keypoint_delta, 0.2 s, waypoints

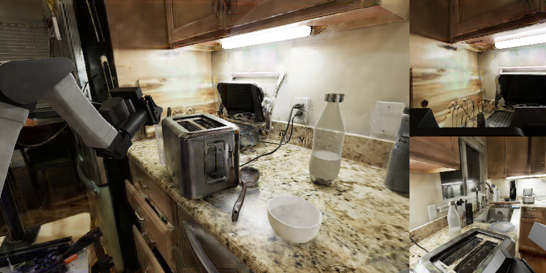R -179 125 725, 29 -39 88, 95 -1 -32, 32. Camera 341, -1 30 95, 100 3 0

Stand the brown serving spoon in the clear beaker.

R523435407532586514536594498
